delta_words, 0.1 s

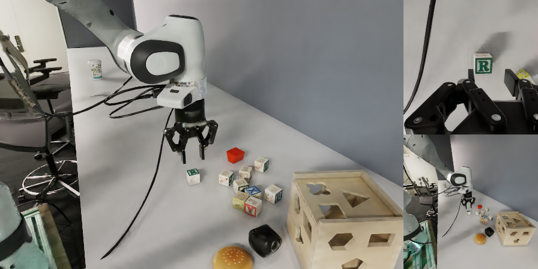R -39 379 629, 1 100 0, 95 -1 32, 47. Camera 458, -2 45 90, 100 4 0

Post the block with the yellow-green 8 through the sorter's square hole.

R left 1 down 10 near 1 ccw 1 close 1
